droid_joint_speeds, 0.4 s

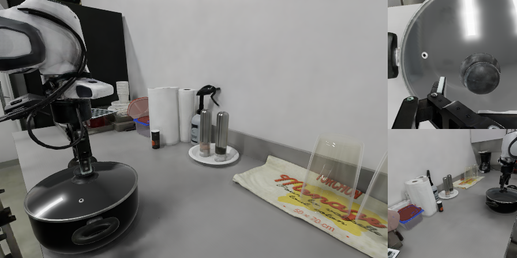R joints -7 -3 -11 -158 -5 156 -6, 378 -119 166, 0 -1 -100, 11 99 -1, 88. Camera 269 -611 402, 66 68 -31, 72 -69 2

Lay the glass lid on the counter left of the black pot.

[0.00, 0.06, 0.01, 0.00, 0.03, 0.06, -0.02, 0.00]
